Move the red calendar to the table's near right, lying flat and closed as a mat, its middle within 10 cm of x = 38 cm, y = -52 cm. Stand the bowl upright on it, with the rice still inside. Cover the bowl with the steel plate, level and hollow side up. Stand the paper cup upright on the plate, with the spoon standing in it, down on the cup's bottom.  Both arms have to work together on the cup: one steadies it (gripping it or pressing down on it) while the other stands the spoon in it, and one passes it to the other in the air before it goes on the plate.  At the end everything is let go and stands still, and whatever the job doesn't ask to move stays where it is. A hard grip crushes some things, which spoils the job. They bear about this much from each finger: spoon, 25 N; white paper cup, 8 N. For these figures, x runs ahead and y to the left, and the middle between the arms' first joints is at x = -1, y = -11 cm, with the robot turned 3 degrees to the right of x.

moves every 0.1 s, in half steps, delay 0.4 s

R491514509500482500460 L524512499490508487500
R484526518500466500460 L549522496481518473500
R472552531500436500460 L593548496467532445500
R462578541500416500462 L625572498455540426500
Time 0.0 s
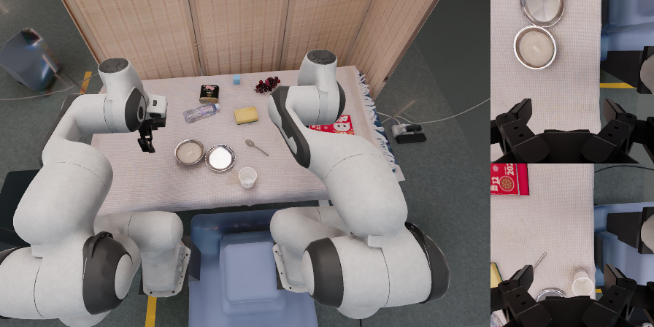C562 R544700384500600500503500400085e550617266 L419703378499600499506499400085e426617261

R459600547498402500477 L645596505449542411500
R463612548496396497487 L650612512450542405500
R465616548497394496500 L649624516456534403500
R467616548497394496500 L647630517462524404500
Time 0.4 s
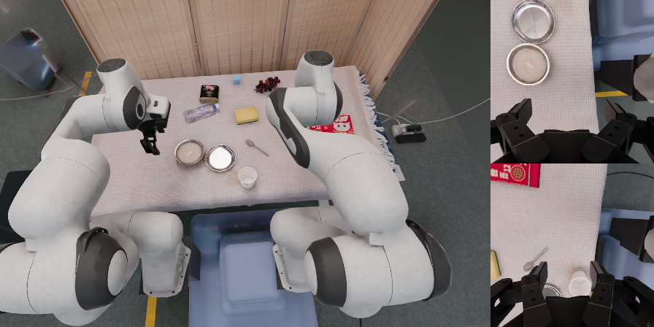C562 R541702387500600503522503402047e551616268 L427705376513599492496493400085e423616265

R470614546499392496500 L645632517474512410500
R470614544499392494500 L643632515481500413500
R472614543501392494500 L644632513494488423500
R472614543501394494500 L642630509501478432500
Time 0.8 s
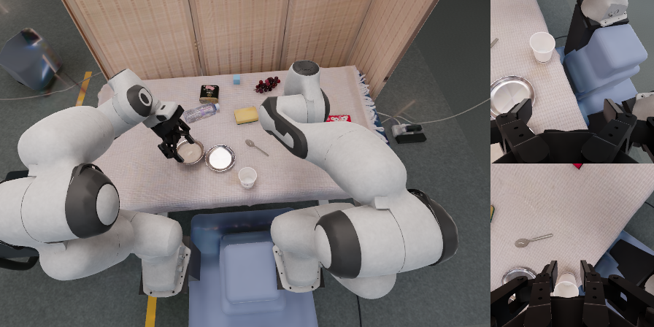C562 R534715393497600504567505426029e555612279 L450719375554578467470481407085e419610292

R474616543501394494500 L625610504507476448500
R474616543503394494500 L605588500509478463500
R472616545503394494500 L566552501507486477500
R470618544503394496500 L535524507506492487500
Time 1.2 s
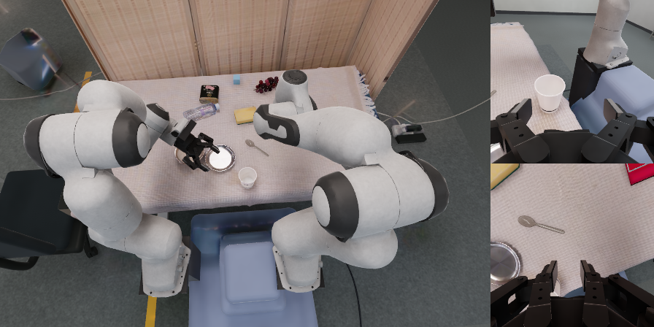C562 R528729399495600504596506472029e554609296 L472738375582544463464489407085e425614325

R470620542501396496500 L515504512503494492500
R472624543503396494500 L508496515503496494500
R479612536503412494500 L509496511503496494500
R484598528503428496500 L507498509503496494500
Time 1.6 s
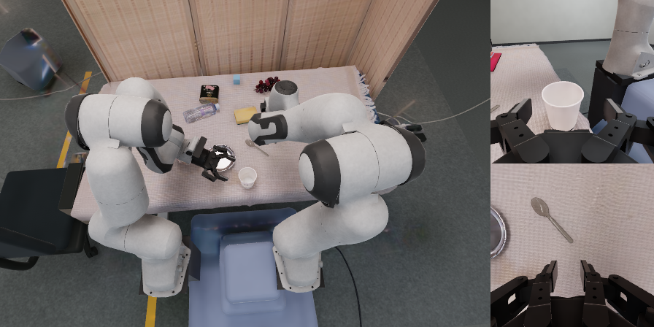C562 R524744404495600505596503527029e549610312 L486751374591530472472497404085e431622341

R489568519501454496500 L505500505
R496542514498476498500 L504502503
R500522512498490500500 L502504500
R501512510 L500506498
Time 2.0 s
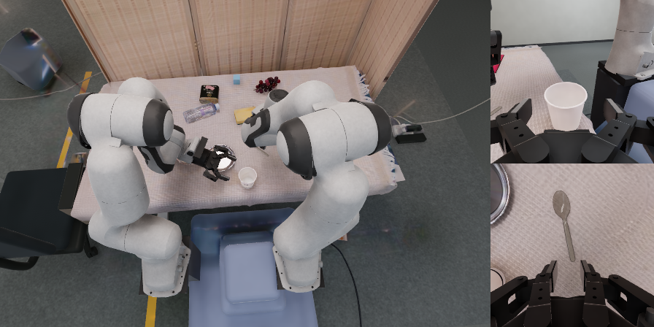C562 R521758408494600505571500570029e541613327 L487751375592529474473499404085e431623342

R501510508 L500506498
R501512504 L500506498
R502512502
R502512502
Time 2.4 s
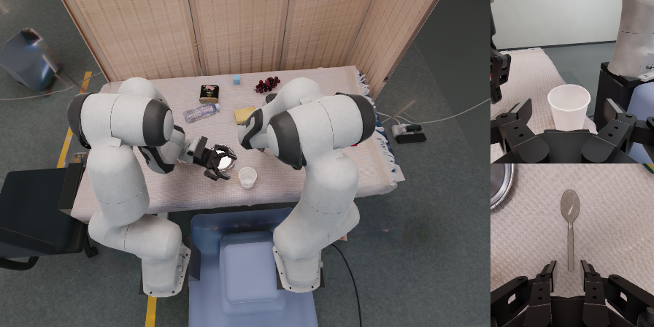C562 R520764410495600505560499580029e537616333 L488750376593528475474500403085e431623342

R500510502
R500506502
hold
hold
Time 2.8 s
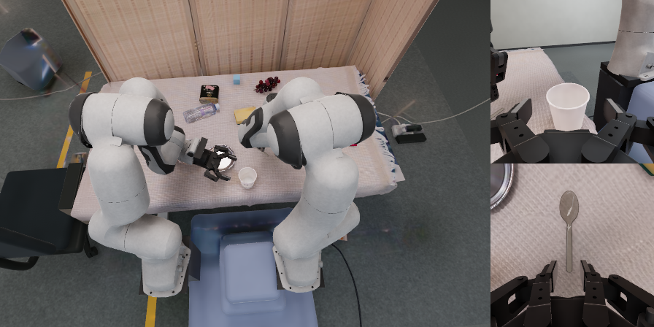C562 R520764410494600505560500580029e537616334 L488751375593527475474500403085e432624343

hold
R500496498
R500496498
R500496498
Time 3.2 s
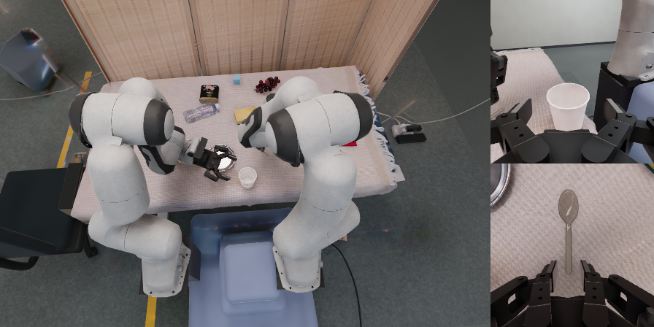C562 R520765410495600504560500580029e536617335 L488751375593527475474500403085e432624343

R500496498
R500496498
R500496498
R500496498
R500496498
R500496498
R500496498
R500496498
R500496498
R500522498 L513526496
R500548498 L523552493
R500556498 L525560491
R502564500 L538558489
R504564503 L544546490
R503558506 L548532490
R501546508 L537522493
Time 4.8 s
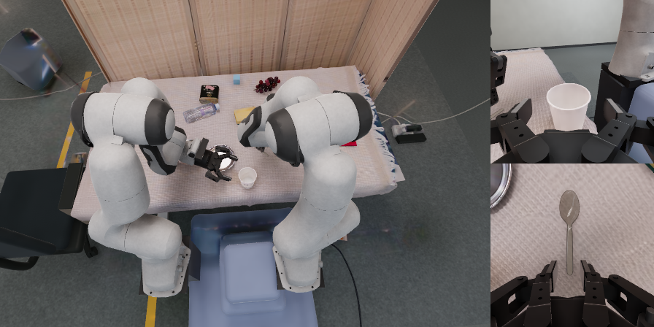C562 R519766410493600503560501580029e536617336 L490753375593526475474500403085e432625345

R500534512 L533514494503502504500
R500524514 L527512495503502506500
R498520514 L523510495503502506500
R498518512 L523510495503502506500
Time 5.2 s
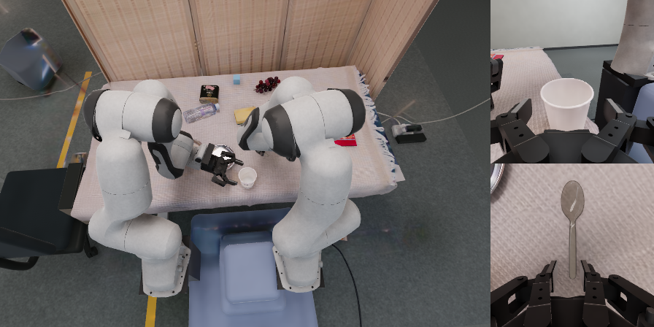C562 R520772409494600503560502580029e535620340 L496758373594525475475499403085e435629349

R499520510 L521508495
R501520508 L521508495
R501516506 L521508495
R501510504 L517508496
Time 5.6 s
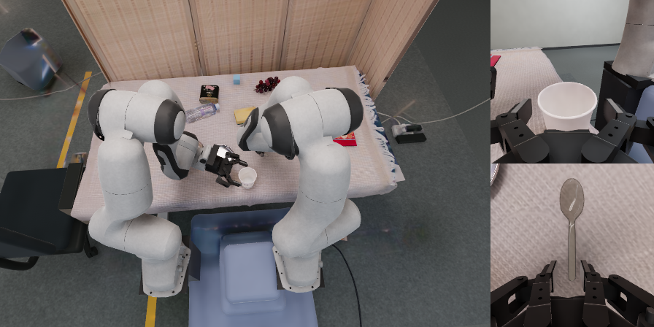C562 R520774409494600503560501580029e534621342 L500759372593525475474499403085e437629349

R499504504 L510508497
L506508499
R500500500 L500500500500500500500
hold
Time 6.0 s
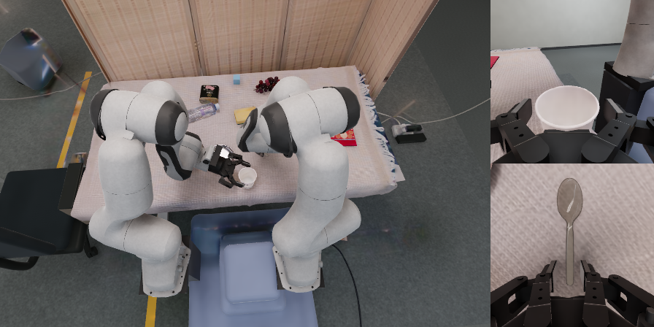C562 R520776410495600504560500580029e533622344 L502759371593526474474499404085e438629349

hold
hold
R500498500 L502502500502500502500
R498496502 L502504500
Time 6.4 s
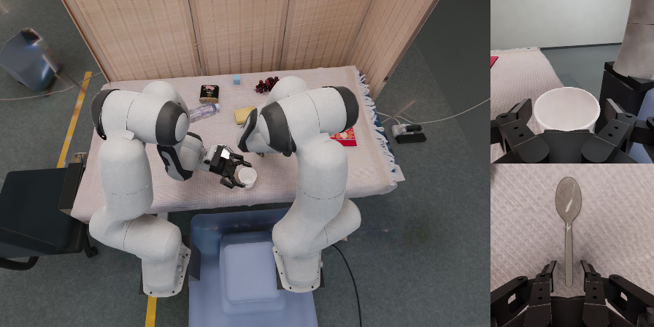C562 R520776410495600504560500580029e533623345 L503759371593526474473499404085e438629349

R498496502 L502504500
R498496502 L502506500
R498496502 L502506500
R498496502 L502506500
R498496502 L502506500
R498496502 L500506500
R498496502 L500506500
R498496502 L500504500
R498496502
R498496502
R498496502
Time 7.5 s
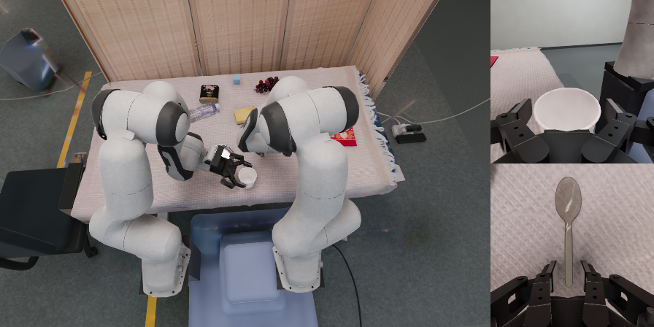C562 R520776410495600504560500580029e533623345 L504759371593526474473499404085e438629349

R498496502
R498496502
R498496502
R498496502
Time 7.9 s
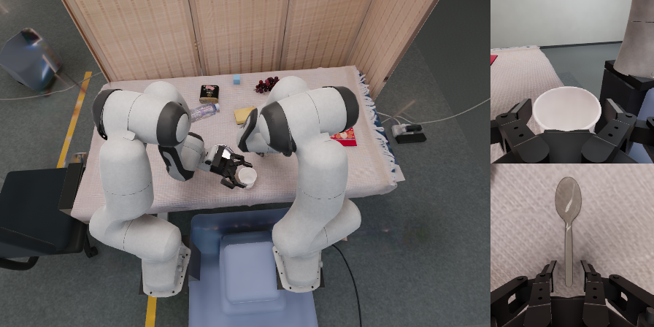C562 R520776410495600504560500580029e533623345 L504760371593527474473500404085e439629348

R498494502
R498492502
R498492502
R498492502
R498492502
R498492502
R498492502
R498492502
R498492502
R498492502
R498484502
R498476502
R498480502
R498484500
R501490494
R501494492
R501496492
R501498492
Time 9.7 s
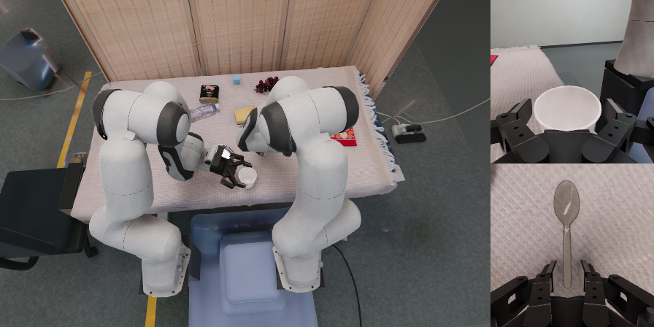C562 R520776411494600504560500580029e533623345 L504760371593527474473500404085e439629348

R501498492
R501498492
R501496492
R501496494
R501496494
R501496494
R501496494
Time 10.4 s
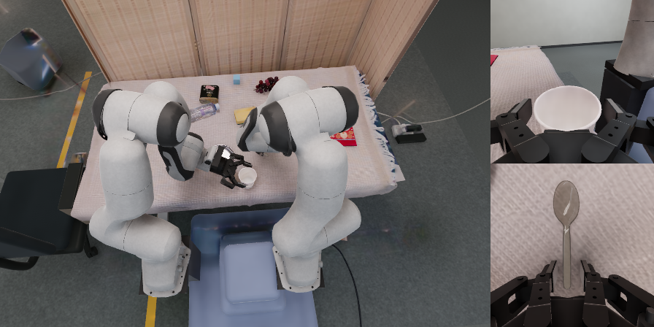C562 R520776411494600504560500580029e533623345 L504760371593527474473500404085e439629348

R501496494
R501496494
R501496494
R501496494
R501494494
R501494496
R501494496
R501494496
R501494496
R501494496
R500494498
R500496500
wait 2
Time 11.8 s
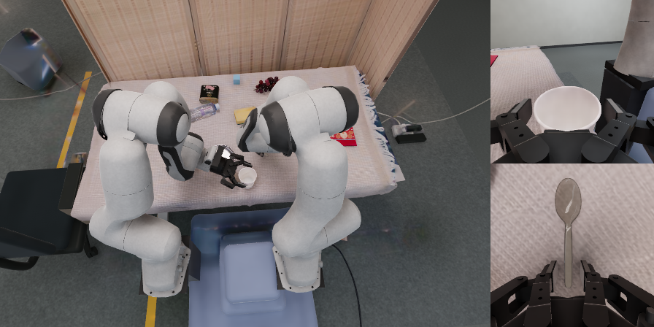C562 R520776410495600504559500580029e533623345 L504760371593527474473500404085e439629348

hold
hold
hold
R500504502
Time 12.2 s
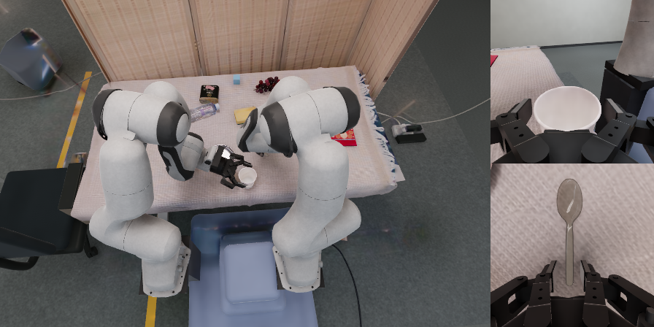C562 R520776410494600504559500580029e533622344 L504760371593527474473500404085e439629348

R500504502
R500504502
R500504502
R500504502
R500504502
R500504502
R500504502
R500504502
R500504502
R500504502
R500504502
R500504502
R500504502
R500504502
R500504502
R500504502
R500504502
R499502504
R499500504
R499500506
R499500506
R499500504
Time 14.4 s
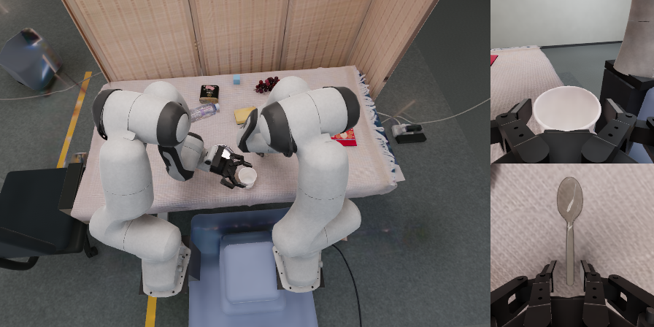C562 R520776410495600503560500580029e533622344 L504760371593527474473500404085e439629348

hold
hold
hold
R500500500500502500479 L498500502500500502483
R500500500500502500479 L498500502500500502483
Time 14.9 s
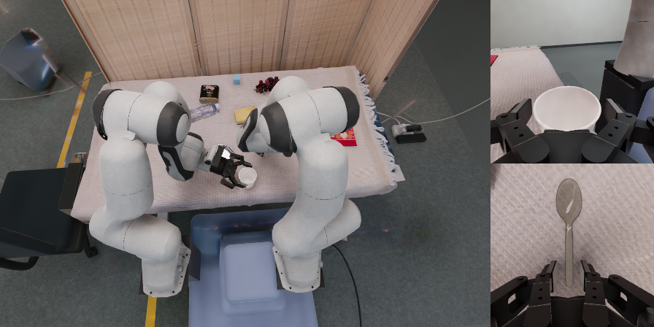C562 R520776410495600504560500580029e533622344 L504760371593527474473500404085e439629348

R500500500500502500481 L498500502500500502485
hold
hold
hold
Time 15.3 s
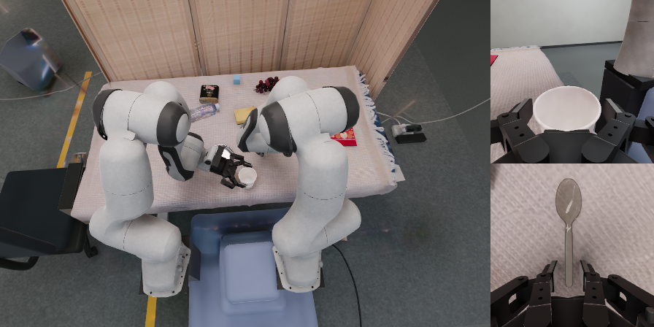C562 R520776410495600504560500580020e533622344 L504760371593527474473500404076e439629348

hold
hold
hold
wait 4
L500498498
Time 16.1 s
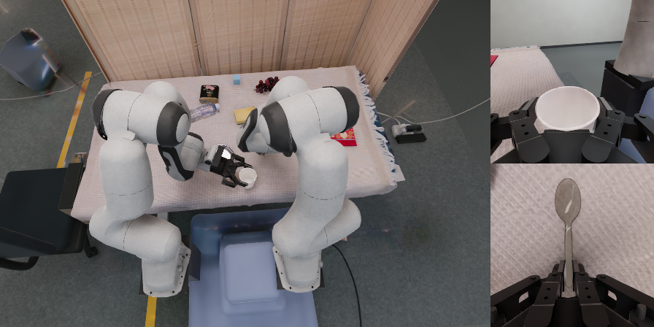C562 R520776410495600504560500580009e533622344 L504760371593527474473500404068e439629348

L500496498
L500482498
L501468496
L492440499500496500500
L484416502500490498500
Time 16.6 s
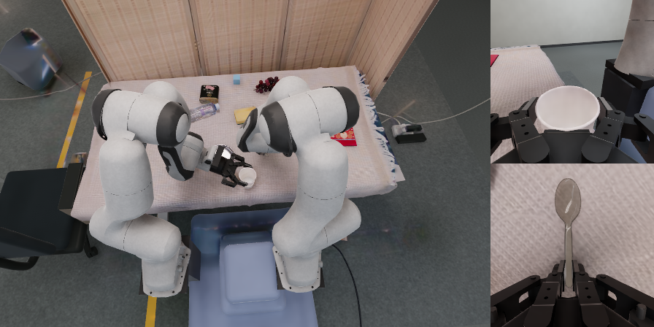C562 R520776410495600504560500580009e533622344 L504760371593527475474500404068e439629348

L452400512500484498500
L424390522500480498500
R500496500 L395400531500476498500
R500494500 L379410532500478498500
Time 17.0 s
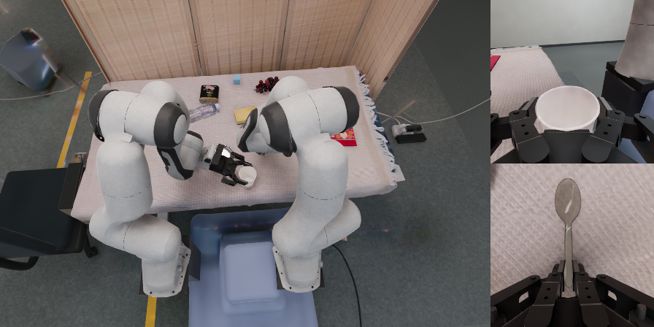C562 R520776410495600504560500580009e533622344 L503756372593528476475499403068e437626345

R500472500 L371428533501478496500
R500452500 L370442535499480496500
R472426496495520505500 L370456535499480496500
R441402490491540511500 L372466538499480496500
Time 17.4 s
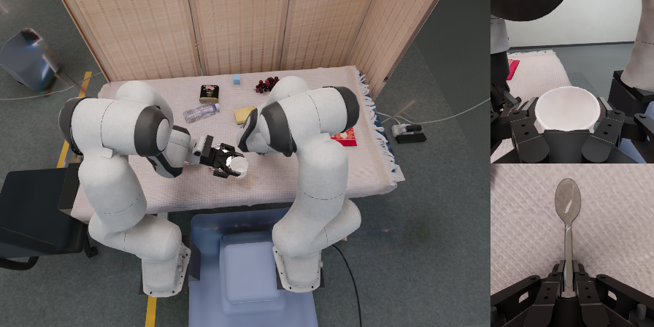C562 R520776410495600504560500580009e533622344 L493744377595529486486500401068e431618333

R391384486483562520500 L374476540499482494500
R357376481478576525500 L373482542499482494500
R335380478474584529500 L371488546499484496500
R324390477470588532500 L368496551499484496500
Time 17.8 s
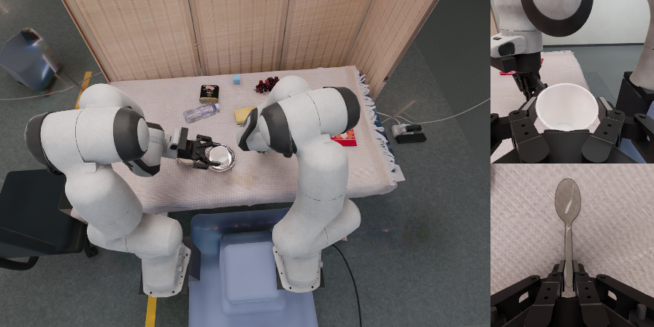C562 R519773412495600504565501576009e533621342 L472736384596529500499501400068e422614325

R319400478463588533500 L368508553499484496500
R319408478457588535500 L366520555497484496500
R321414482451584536500 L366538553497486496500
R319416484449582536500 L366550553495488495500
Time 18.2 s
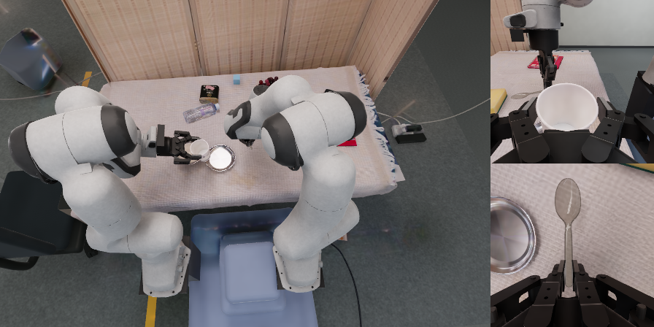C562 R499759411485599498588514545009e533617334 L453733391595529513513501401068e417614324

R316422488443576535500 L370564551497488496500
R312428489439572536500 L372576550497488496500
R307436493433568536500 L385596547499488496500
R305440494429564535500 L395610547501486494500
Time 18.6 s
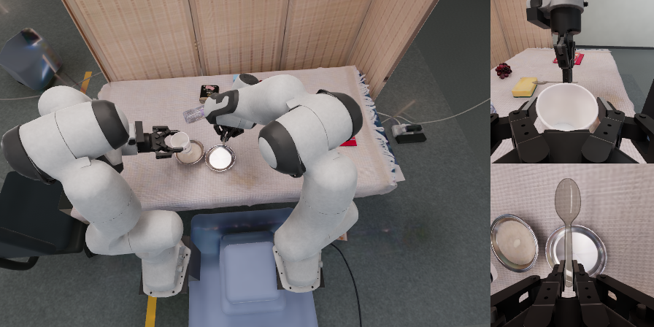C562 R473746409467594490594533497009e531616331 L433733398592528526527502404068e412615327

R303442496425558534500 L424612540505488495500
R301442498423554536500 L451608532505490495500
R298444500419546536500 L479580523507496495500
R296448499414542537500 L495550520507500495500
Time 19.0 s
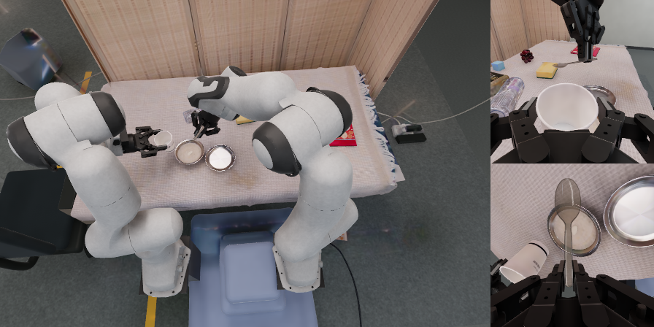C562 R446736407447582480578539451009e527618334 L414741404589530535537499407068e406622337

R326466503425530532500 L502524518509502495500
R356482505438522530500 L500510518509502495500
R408486510459512523500 L500506516509502495500
R446480511478508517500 L500508514509502495500
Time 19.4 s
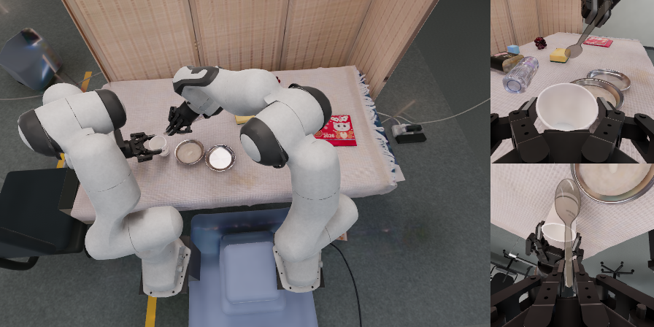C562 R419729405429564470554522419009e520625342 L406754407586530540543498410068e401630347

R470468510488504515500 L501510510506502497500
R481456506494502513500 L499514506
R484450500496500514500 L498514502
R484454498496500514500 L498508502
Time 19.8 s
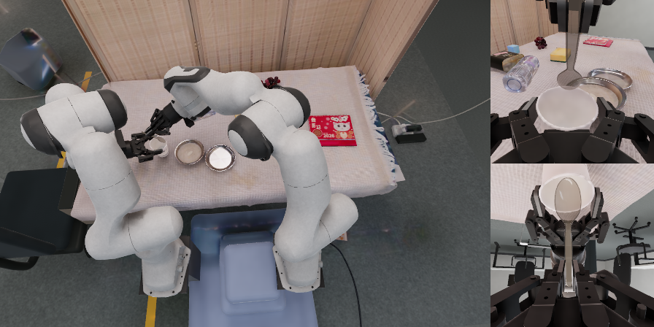C562 R400731405420547463542501409009e513635351 L406755408587529540543498410068e400632349

R490462497499500510500
R497476496499500506500 L500496500
R503488496 L500492500
R505494495 L502494498
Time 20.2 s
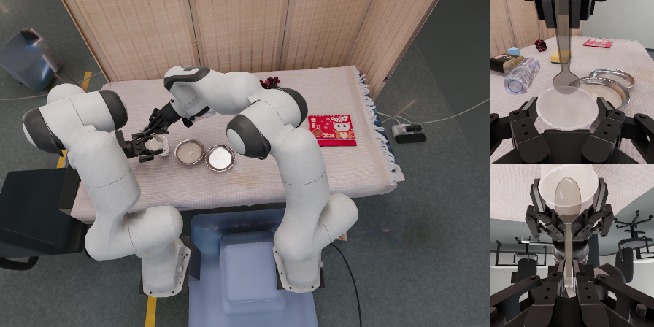C562 R398730406419544463541499409009e512638353 L406756409587527540542500409068e399634351

R505498495 L502494498
R505500495 L502494498
R505502495 L502494498
R505504495 L502494498
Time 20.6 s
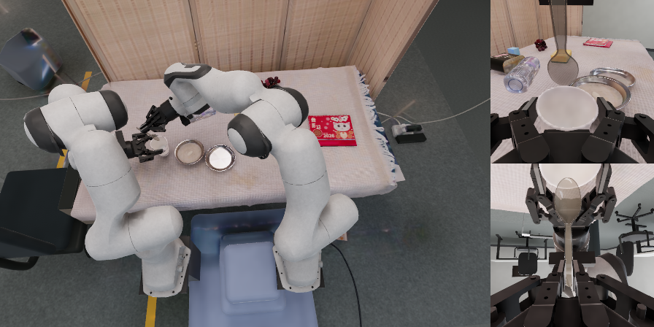C562 R397726406417541462541499409009e513637353 L406757409587527540542500409068e399635351

R505504495 L502494498
R504502497 L502494498
L502494498
L502494498
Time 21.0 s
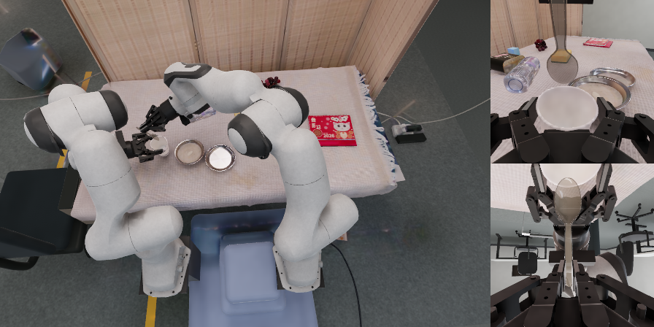C562 R397726406417541462541500409009e513637353 L406757409587527540542500409068e399635351

L503496496
L503498496
L503500496
hold
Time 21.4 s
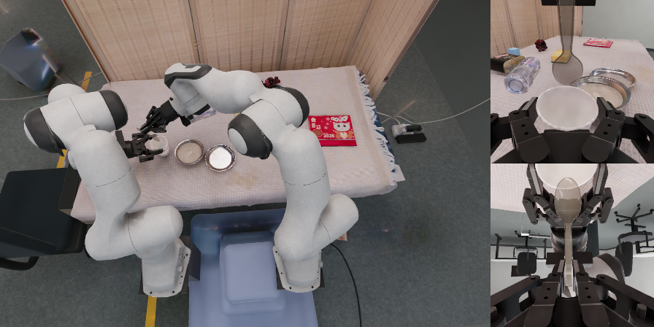C562 R397726405417541462542500409009e513637352 L406757409587527540542500409068e399635351

hold
hold
hold
hold
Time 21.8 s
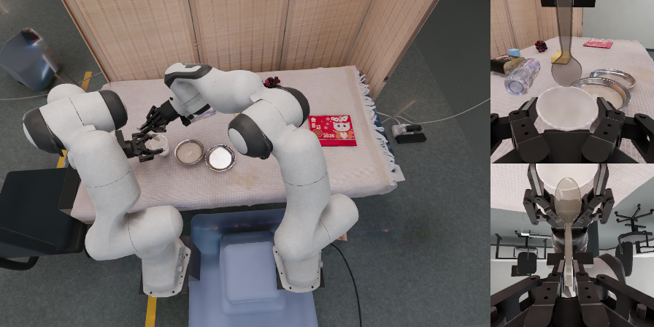C562 R398726405417541462541500409009e513636352 L406756409587527541542501409068e399634351

hold
hold
R500526500 L500508500
R498550498 L500518500
R498580498 L502520500
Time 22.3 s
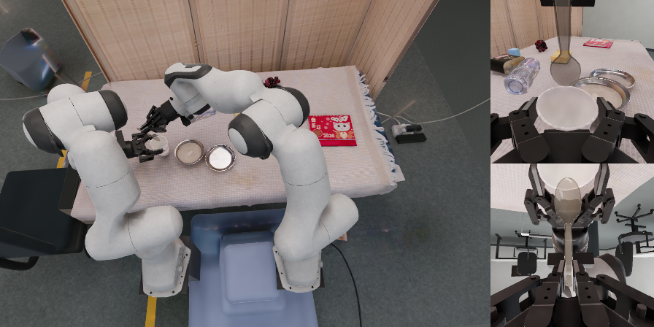C562 R398726405417541462541500409009e513637352 L406756409587527541542500409068e399634351

R496604499 L502522500
R492614503 L500520500
R487612504 L498518502
R483594508 L498518502
R478574513 L498518502
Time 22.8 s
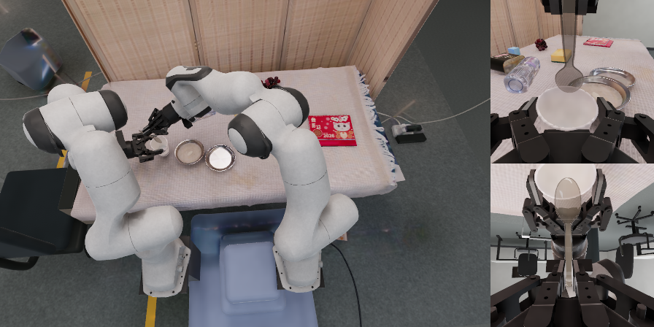C562 R399731405417542463541500409009e513638353 L406757409587528541542500409068e399634351

R476552515 L498518502
R478540515 L496516503
R478526513 L496516503
R478518513 L495514505
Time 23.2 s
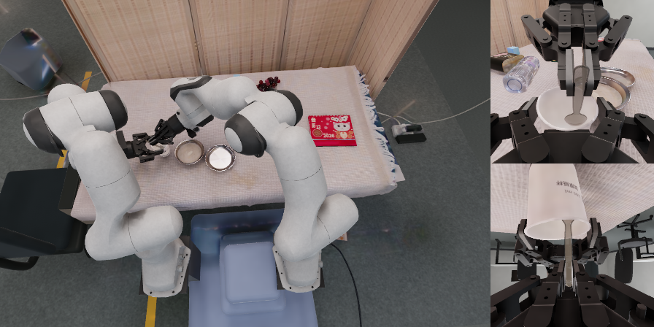C562 R400746403418542462541499409009e511644357 L406757409587528540542500409068e399634351

R478510513 L495510505
R478508511 L495506505
R478510511 L497504504
R480510512
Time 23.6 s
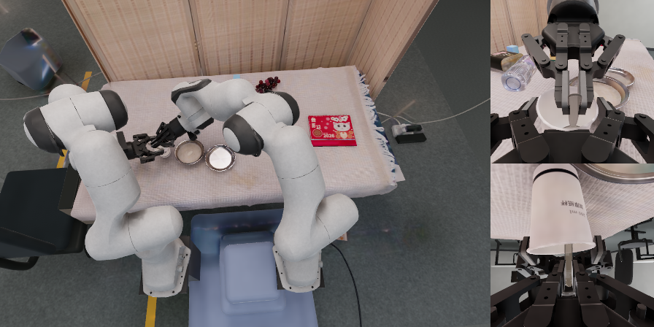C562 R400751404418542462541499409009e509647359 L407758408587528540542499409068e399635351

R483510510
R487510508
R493508505
R497502504
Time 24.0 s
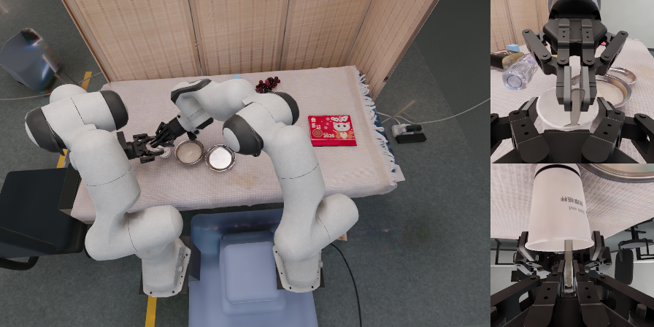C562 R399751404417542462541499409009e509648359 L406759409587528540542499409068e399636352

hold
R504498499
R504498497
R504498497
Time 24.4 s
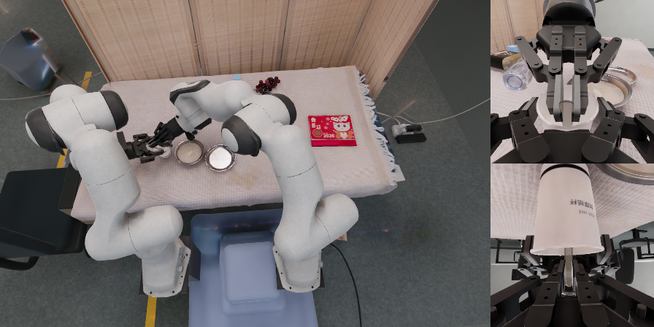C562 R397753405417541462541500409009e508650360 L406759409587527540542500409068e398636353

R504498497
R505498495500500500520
R505498495500498500520
R505498495500498500519
R505498495500500500506
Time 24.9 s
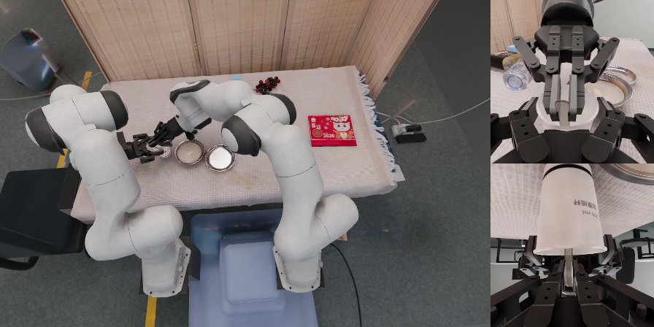C562 R397753406417541463541500409009e508651361 L406759409587527540542500409068e398636353

R505498495
R505498495
R504498497
R504498497
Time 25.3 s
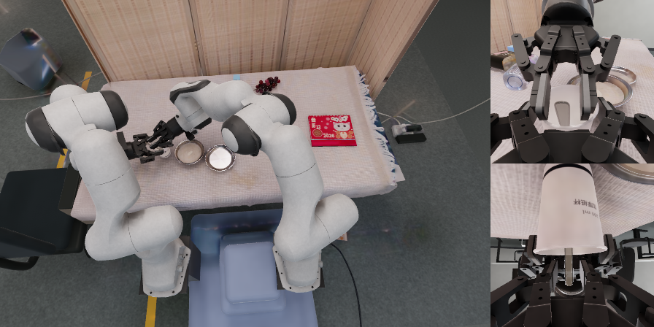C562 R397753406417541463541500409029e508651361 L406759409587527540542500409068e398636353

R502496498
R502496498
R502494498
R502494498
R502496500
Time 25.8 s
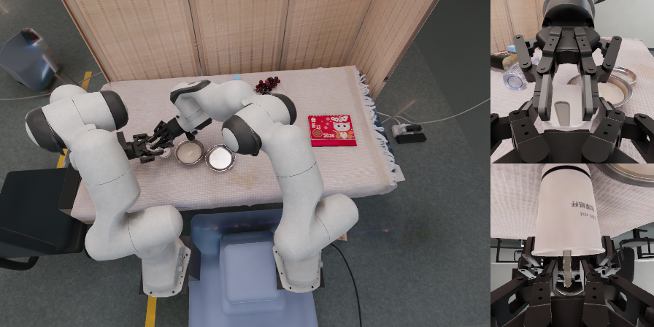C562 R397753405417541463541500409029e508650361 L406759409587527540542500409068e398636353

R512484504
R523474509
R544452520
R561432526
R587438530495502491500
R609452530492506483500
R639476532488514472500
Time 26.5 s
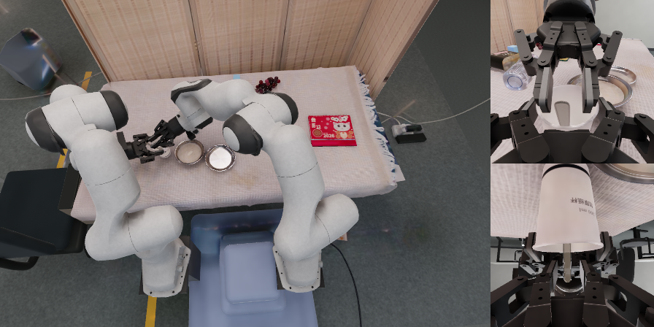C562 R399751406416541463540500409029e510648360 L406759409587527540542500409068e398636353

R659492533482518465500
R673504533481522463500
R679508534479524461500
R679510534479526461500
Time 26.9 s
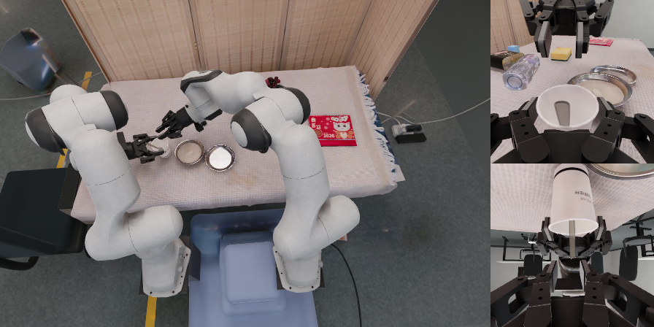C562 R410742412416542466537499407029e516641358 L406759409587527540542500409068e398636353

R675510535479528461500
R673510537479530463500
R670512539479532463500
R670514543481534463500
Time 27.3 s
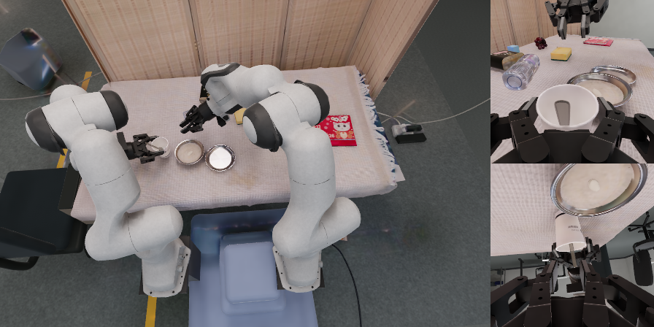C562 R435742420419552473524487404029e524633354 L406759409587527540542500409068e398636353

R670516545481534461500
R670516545481536461500
R669516547481536463500
R669516549481538463500
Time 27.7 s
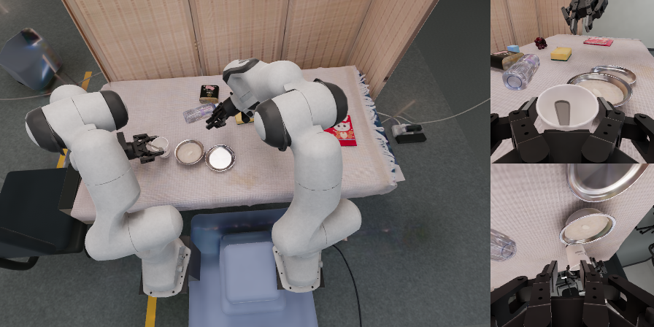C562 R461744426425563480505475403029e531628351 L406759409587527540542500409068e398636353

R669518549483540463500
R669520550483542463500
R669520550483542463500
R669520550482542465500
